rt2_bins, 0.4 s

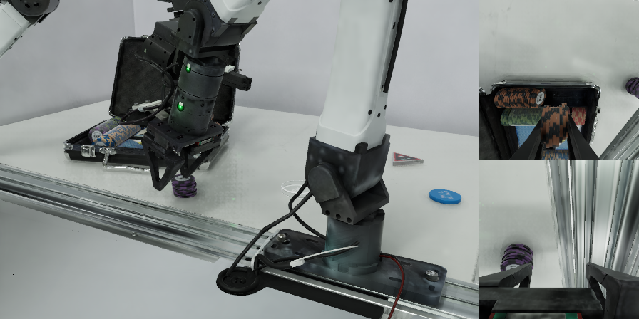R 65 -103 57, 3 34 -94, -99 10 0, 59. L 296 -4 92, 5 -14 -99, -96 -29 0, 28. Camera -497 -514 318, 84 44 -32, 47 -88 1

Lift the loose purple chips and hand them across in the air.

0 147 136 128 128 128 128 93 128 127 123 127 128 129 190
